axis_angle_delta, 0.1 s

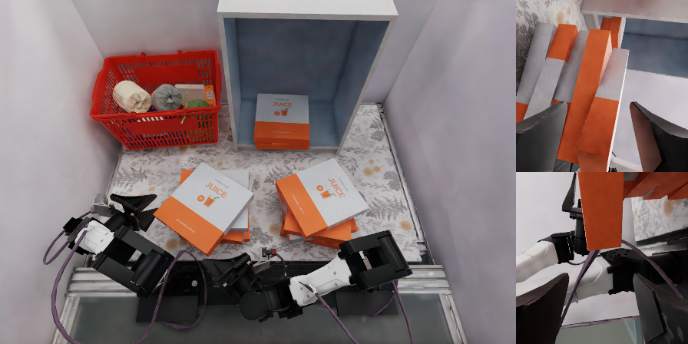R 17 153 167, 75 65 -12, -11 -6 -99, 68. L 211 346 159, 86 -46 -23, 20 -10 97, 69. Camera -168 29 962, 52 -1 -86, -3 -100 0

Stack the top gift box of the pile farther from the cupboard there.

right position: 0.3 0.1 -0.8; rotation: -0.61 -0.18 -0.77 2.5; gripper: 6.8
left position: 0.1 0.3 0.2; rotation: -0.41 -0.57 0.71 1.1; gripper: 6.8
